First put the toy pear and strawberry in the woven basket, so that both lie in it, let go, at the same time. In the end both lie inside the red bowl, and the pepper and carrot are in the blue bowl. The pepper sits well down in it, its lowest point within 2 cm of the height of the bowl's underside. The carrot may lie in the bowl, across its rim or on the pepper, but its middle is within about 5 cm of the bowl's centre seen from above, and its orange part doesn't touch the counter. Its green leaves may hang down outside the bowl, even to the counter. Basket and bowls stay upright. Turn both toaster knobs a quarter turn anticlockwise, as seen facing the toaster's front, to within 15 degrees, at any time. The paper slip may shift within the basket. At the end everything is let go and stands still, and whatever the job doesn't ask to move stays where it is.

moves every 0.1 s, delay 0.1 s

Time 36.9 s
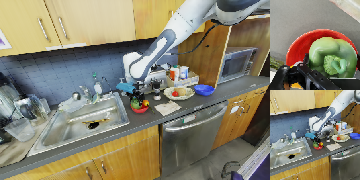C526 R488599402501600501424500565078e582477352

R501500498500500500460
R502500498500500500460
R502500498500500500460
R502486498500500500460
R502473498
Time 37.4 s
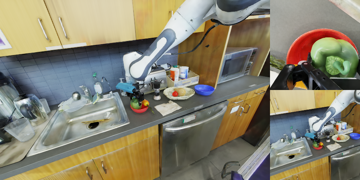C526 R488599402500600501424499565073e582477352

R502451498
R504434497
R511431496
R519435495
R531450496497501500490
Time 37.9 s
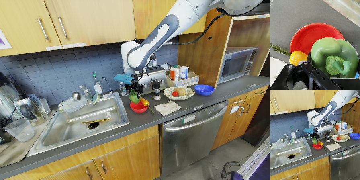C526 R488582404501600504425498566073e585470349

R540463497496501500490
R548476497496502500490
R553484497496502500490
R552488496497502501490
R551491496497502502490
